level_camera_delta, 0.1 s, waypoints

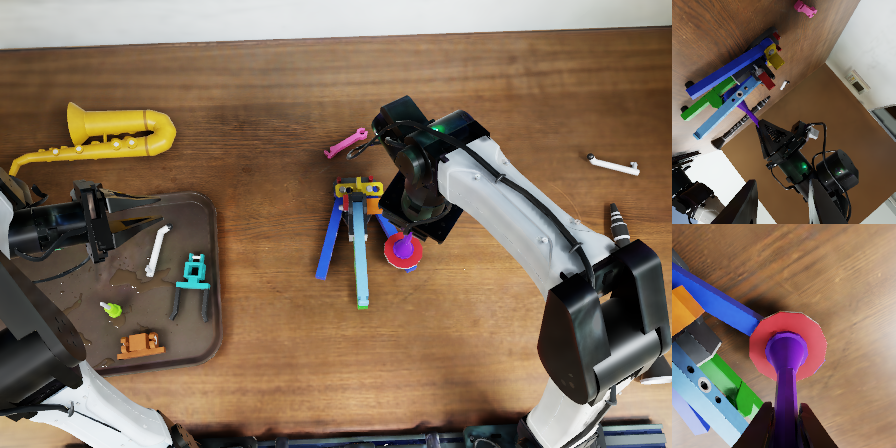R 113 774 293, 0 100 -2, 84 -1 -54, 13. L -256 709 296, 86 37 36, -5 -63 78, 25. Camera 890, 0 93 36, 100 0 0

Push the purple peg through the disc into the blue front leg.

R505499500501584499497 L501500500499500500501
